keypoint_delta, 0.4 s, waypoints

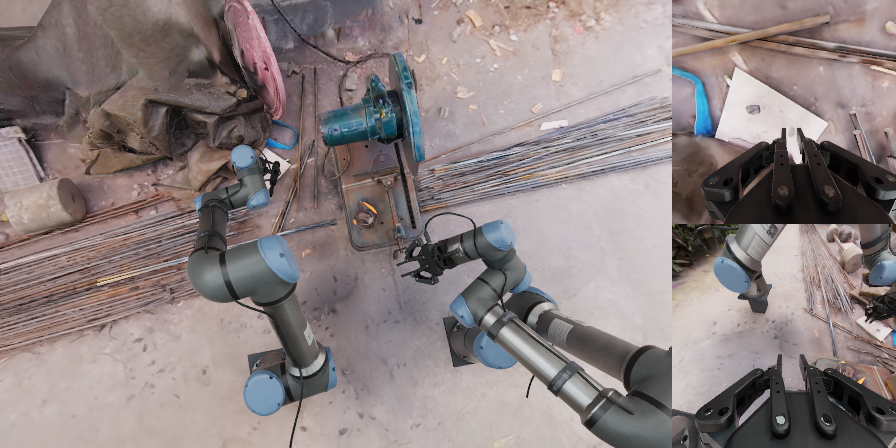R 198 1145 47, -67 70 -25, -35 0 94, 29. L -288 1435 397, -2 100 5, -17 4 -98, 18. Camera 1467, 0 99 16, 100 0 0

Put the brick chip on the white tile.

R500500500500500500500500500 L500465501499501495501501503
